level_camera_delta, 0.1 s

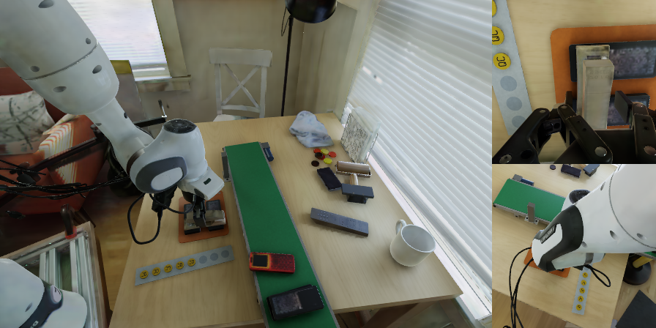R -151 632 442, 0 100 0, -16 0 99, 56. Camera 679, -1 68 74, 100 2 0

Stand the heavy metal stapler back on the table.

R500499500500500500500
